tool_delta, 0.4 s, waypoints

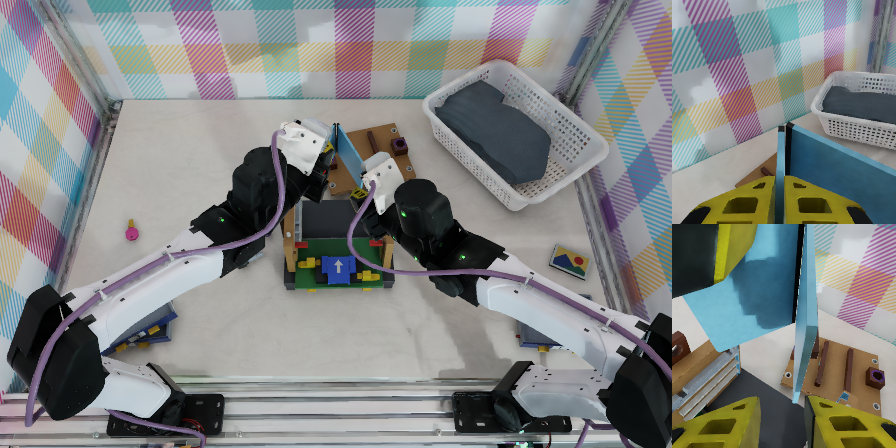R 42 704 475, -47 36 81, 83 -15 55, 22. L -31 653 529, 47 18 86, 86 12 -49, 4. Camera 967, -1 87 50, 100 1 0

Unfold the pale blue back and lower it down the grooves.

R520509498495507505501 L506497496502503500496
